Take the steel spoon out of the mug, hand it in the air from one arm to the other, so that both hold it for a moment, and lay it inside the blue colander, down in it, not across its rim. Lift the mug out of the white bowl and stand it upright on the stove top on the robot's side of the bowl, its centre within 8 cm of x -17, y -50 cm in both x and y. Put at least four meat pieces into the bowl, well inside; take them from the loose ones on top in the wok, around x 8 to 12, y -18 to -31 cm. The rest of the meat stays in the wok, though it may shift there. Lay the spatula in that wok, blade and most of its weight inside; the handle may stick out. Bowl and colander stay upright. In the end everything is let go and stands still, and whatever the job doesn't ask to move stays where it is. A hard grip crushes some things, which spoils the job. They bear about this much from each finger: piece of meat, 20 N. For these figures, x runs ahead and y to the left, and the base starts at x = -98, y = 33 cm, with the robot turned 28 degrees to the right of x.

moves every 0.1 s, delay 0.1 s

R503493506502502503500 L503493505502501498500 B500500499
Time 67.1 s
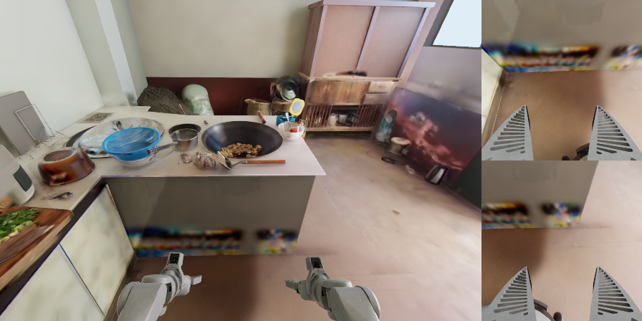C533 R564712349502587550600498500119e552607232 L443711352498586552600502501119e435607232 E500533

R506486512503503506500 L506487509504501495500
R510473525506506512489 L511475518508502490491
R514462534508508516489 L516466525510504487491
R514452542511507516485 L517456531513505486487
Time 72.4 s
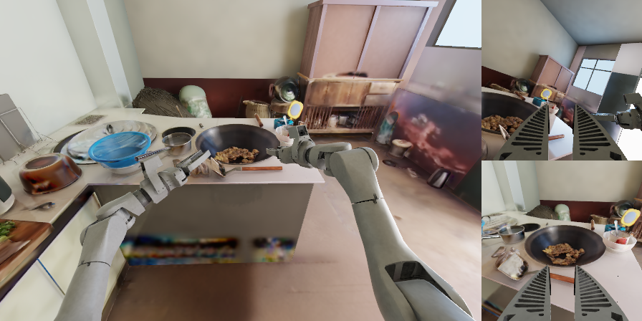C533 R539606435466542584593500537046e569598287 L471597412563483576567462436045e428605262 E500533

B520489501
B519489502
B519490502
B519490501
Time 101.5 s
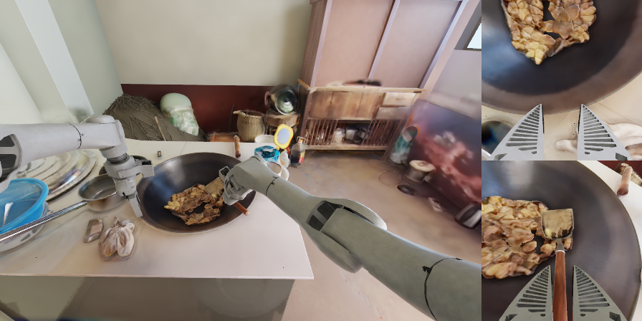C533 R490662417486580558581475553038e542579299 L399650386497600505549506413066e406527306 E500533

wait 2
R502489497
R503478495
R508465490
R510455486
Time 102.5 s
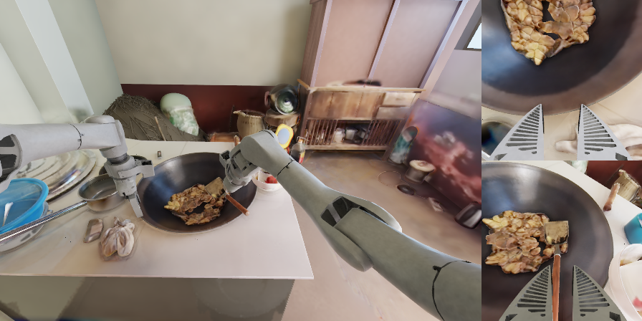C533 R491638409483581556580478556038e551577303 L399650386497600505549506413066e406527306 E500533

R530464509499496500500
R534460511498494501500
R538464516497494502500
R535472517497494502500
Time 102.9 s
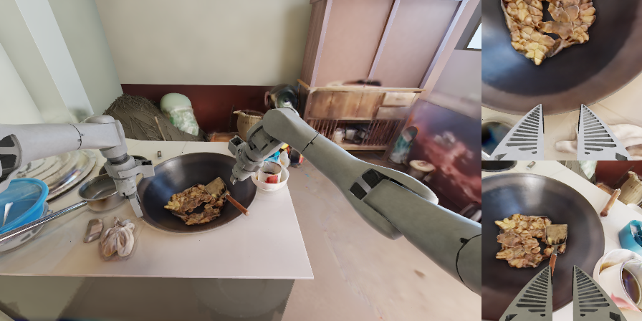C533 R500626411476583550574483565038e566567311 L399650386497600505549506413066e406527306 E500533

R534477519498494502500
R531480519498494503500e537460510
R530482519497494503496e531461508
R531478524498495504500
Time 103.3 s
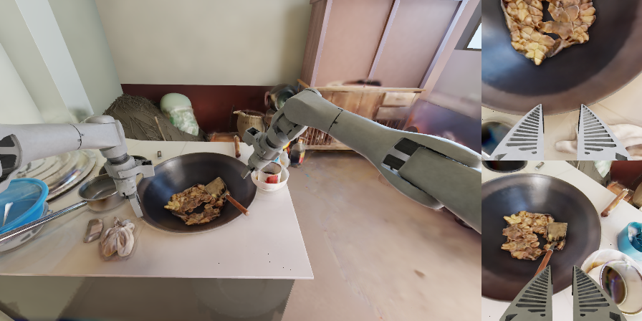C533 R510622415468585541567490573037e578554316 L399650386497600505549506413066e406527306 E500533

R529480522498494504500
R528484519498493503500
R526484518498493503500
R522485516497493503500
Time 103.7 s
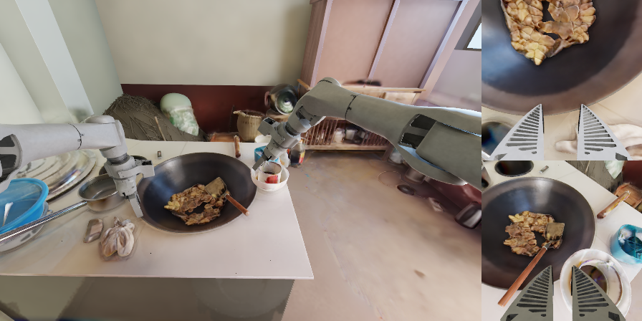C533 R521617422460585534560496580034e581545318 L399650386497600505549506413066e406527306 E500533

R516488512498495502500
R510490510499497502500
R505495504
R501498502
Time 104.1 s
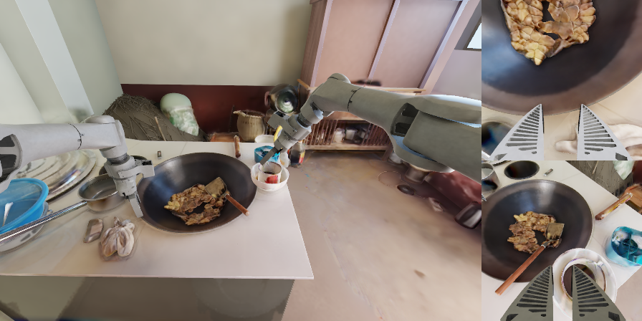C533 R526614425456585529556500583034e577542319 L399650386497600505549506413066e406527306 E500533

hold
hold
hold
hold
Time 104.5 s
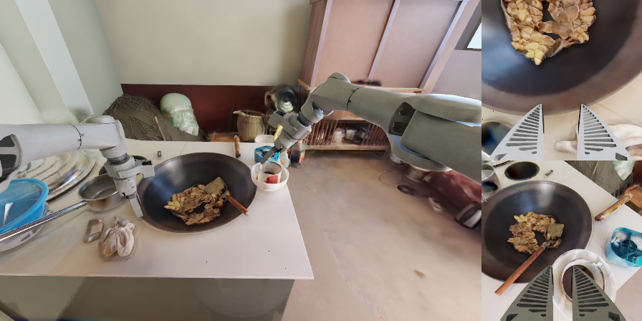C533 R525613425456585529555500583034e576542319 L399650386497600505549506413066e406527306 E500533

R502513498
R503526497
R504542496
R502549495
R501541496
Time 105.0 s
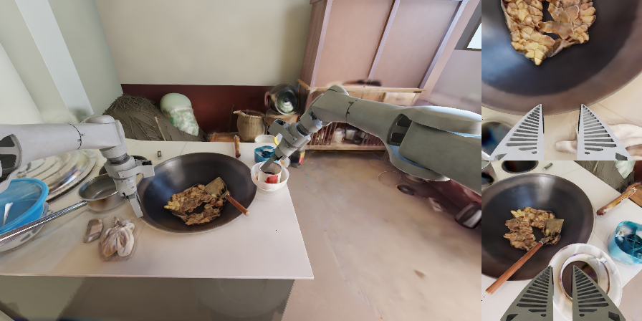C533 R527627425456585530555499583034e576547318 L399650386497600505549506413066e406527306 E500533

R499530497
R499516499500500500465
R499507498500500500466
R500502499500500500486
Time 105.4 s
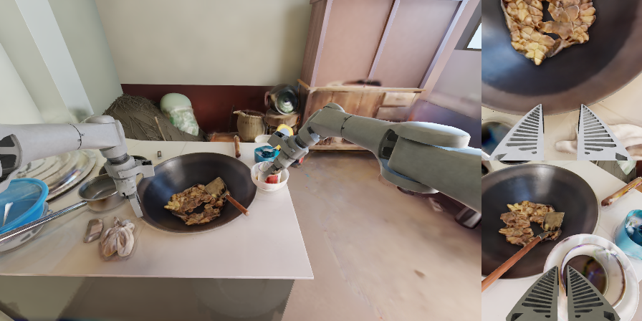C533 R527634424456585530555499583004e574552317 L399650386497600505549506413066e406527306 E500533

R501502499
R501502499
R501502499
R501502498
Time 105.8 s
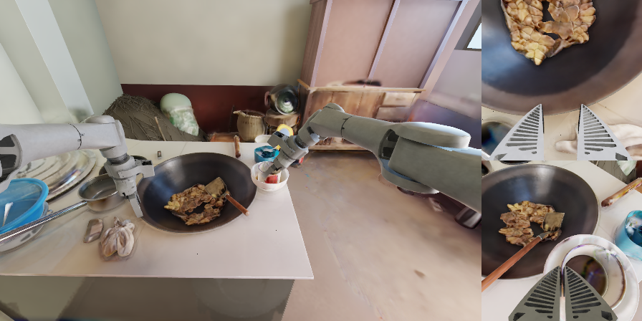C533 R527634424456585530555500583004e575552317 L399650386497600505549506413066e406527306 E500533

R501502498
R501502499
R501502499
R500502499
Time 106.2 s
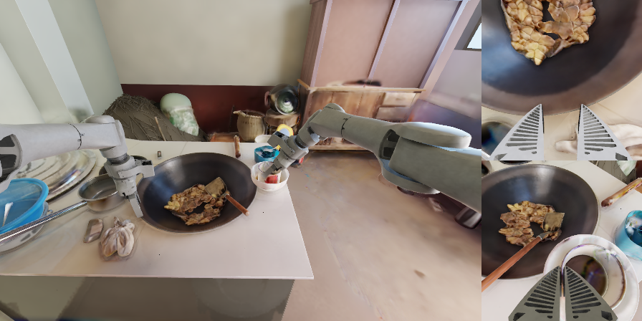C533 R527634424456585530555500583005e575552317 L399650386497600505549506413066e406527306 E500533

R500502499
R501502499
R501502499
R500490498
R500477498
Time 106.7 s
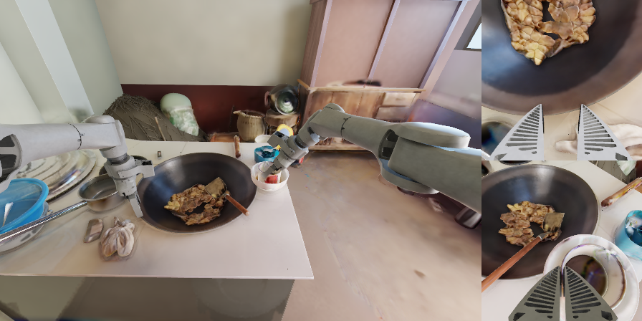C533 R527633424456585529555500583005e576550317 L399650386497600505549506413066e406527306 E500533

R502455495501499500496
R502440493501498500496
R506444480501495500496
R506454468502491501496
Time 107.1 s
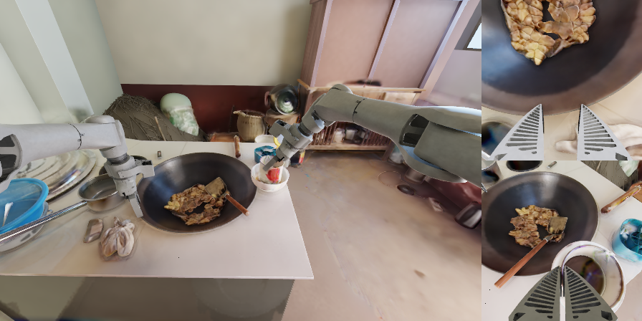C533 R527616418455585527552500586004e587544316 L399650386497600505549506413066e406527306 E500533

R509472455501489501496
R512484449501488500496
R512492442501487500496e545504470
R512494440501486500496e542506467
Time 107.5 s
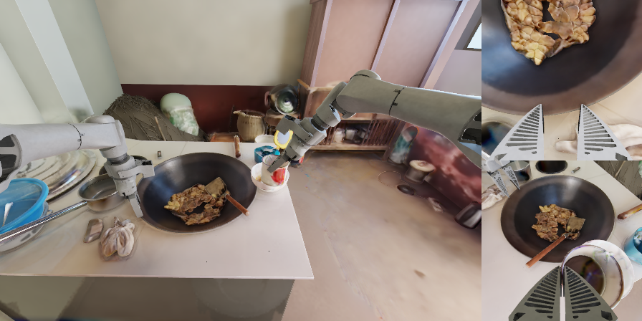C533 R530608398451585519535499593004e605541307 L399650386497600505549506413066e406527306 E500533

R513508438499486500496
R512514440500486500496
R509533456501490500496
R506550469500493501496
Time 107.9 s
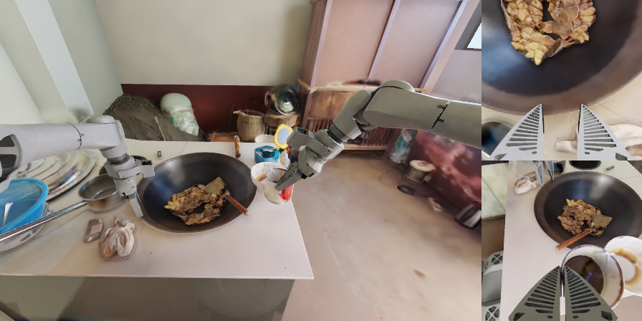C533 R534615375448585510518499598004e617544296 L399650386497600505549506413066e406527306 E500533

R503553484500497500496
R500547494
R499531499e497518496
R498519498e497514498
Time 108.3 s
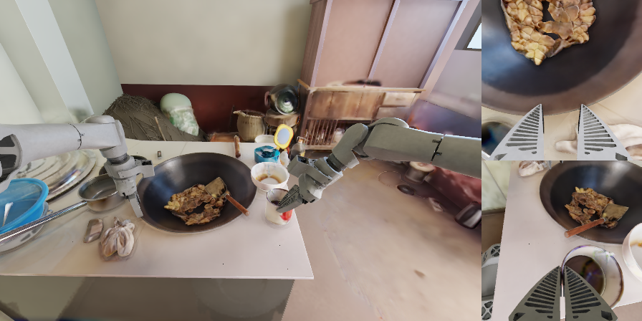C533 R535634372449585509516499599004e619551292 L399650386497600505549506413066e406527306 E500533

R497508498
R498503499
R499501500500499500528
R499500500500499500528
